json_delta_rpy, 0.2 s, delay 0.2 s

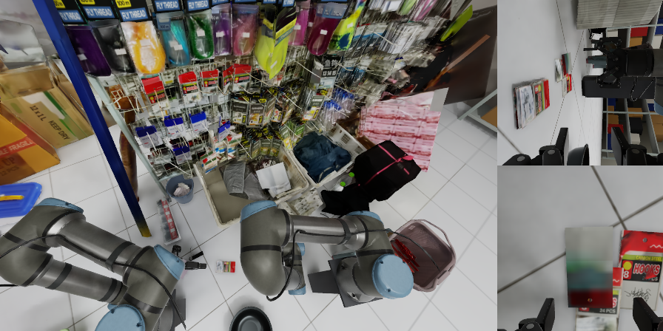R 179 -83 64, 0 0 -100, -100 9 0, 77. L 169 230 114, -16 -97 -17, -3 -17 99, 44. Camera 49 112 1250, 53 -16 -84, -16 -98 8

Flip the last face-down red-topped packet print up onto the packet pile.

{"right": {"position": {"x": -0.2, "y": 0.4, "z": -3.3}}}
